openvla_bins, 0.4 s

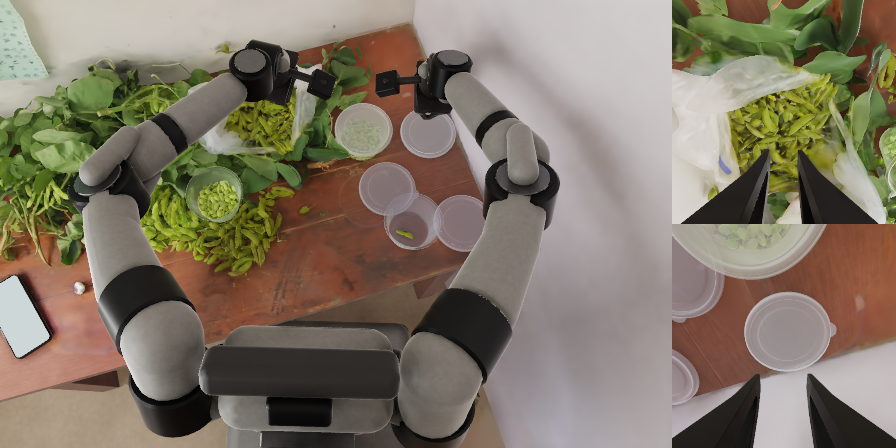R 182 -232 1184, 0 28 96, 3 -96 28, 33. L -109 -247 1148, 1 24 97, -25 94 -23, 20. Camera 1186, 1 -29 -96

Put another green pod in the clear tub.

128 128 128 128 128 128 96 113 116 133 129 126 125 61
